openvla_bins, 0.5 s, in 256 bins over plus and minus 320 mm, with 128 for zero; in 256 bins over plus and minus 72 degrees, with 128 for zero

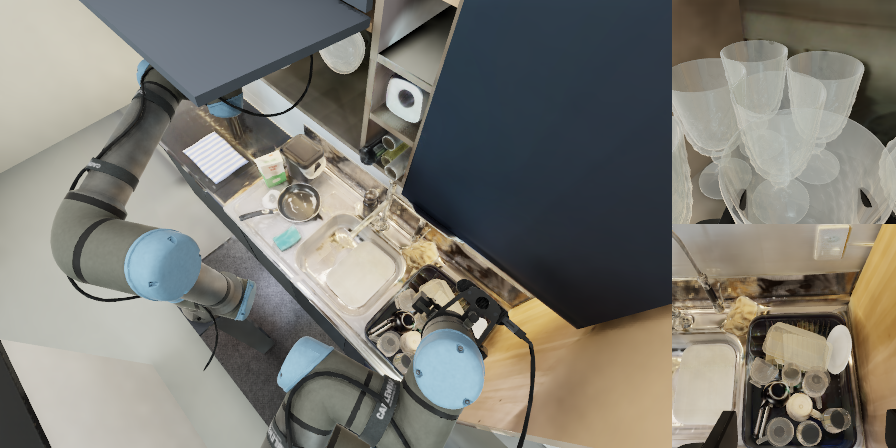R 229 192 647, 35 8 93, 70 64 -32, 88. L -162 -524 840, 27 -58 77, 96 26 -14, 70. Camera 1300, 0 -47 -88

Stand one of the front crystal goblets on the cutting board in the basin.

128 128 128 128 128 128 255 128 130 126 130 127 128 86
